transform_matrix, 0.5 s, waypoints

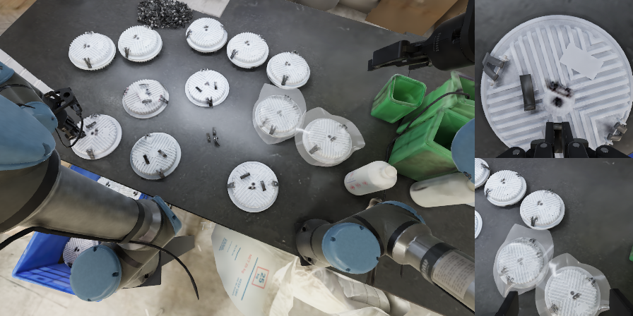R 370 -367 424, 48 0 -88, -2 -100 -1, 88. L 444 513 56, 0 0 -100, -86 -51 0, 11. Camera 74 -5 760, 32 -6 -95, -8 -100 4
right matrix: 0.876 -0.017 0.481 0.370 -0.019 -1.000 0.000 -0.367 0.481 -0.009 -0.877 0.424; gripper: 0.088
left matrix: 0.511 -0.859 -0.001 0.444 -0.859 -0.511 -0.002 0.513 0.001 0.002 -1.000 0.056; gripper: 0.011

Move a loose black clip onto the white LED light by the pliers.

left matrix: 0.512 -0.859 -0.003 0.443 -0.859 -0.512 -0.003 0.513 0.002 0.004 -1.000 0.059; gripper: 0.022
